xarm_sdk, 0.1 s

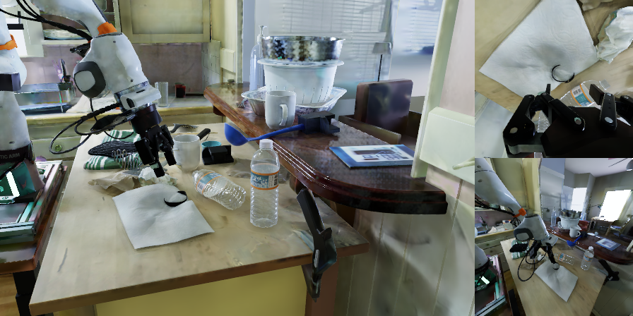R 419 -267 89, 31 -16 -94, 45 89 0, 77. Camera 356 -1162 440, 25 91 -34, 96 -27 0
arm.set_servo_cartesian([419.4, -267.3, 89.2, 179.9, 20.5, 153.1])
arm.set_gripper_position(739)

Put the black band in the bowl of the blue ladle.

arm.set_servo_cartesian([422.7, -269.9, 90.1, 179.9, 20.8, 153.4])
arm.set_gripper_position(747)
